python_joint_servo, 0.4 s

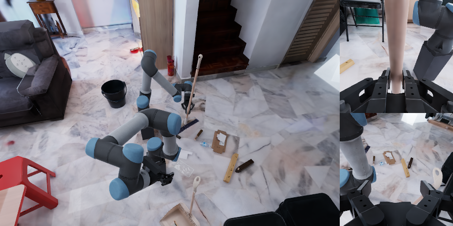R joints -307 -82 56 -14 -71 -170, -6 -618 847, 70 38 -61, 53 -85 8, 85. L joints -199 -79 129 -140 -152 83, 381 28 486, -29 -84 -47, -96 27 10, 18. Camera -94 -995 1653, 19 66 -73, 96 -28 0
right.servo_j([-5.351, -1.434, 0.983, -0.252, -1.233, -2.965])
right.gripper.move(0.085)
left.servo_j([-3.477, -1.387, 2.253, -2.445, -2.655, 1.449])
left.gripper.move(0.018)

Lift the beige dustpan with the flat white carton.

right.servo_j([-5.167, -1.227, 0.908, -0.311, -1.294, -3.017])
left.gripper.move(0.000)
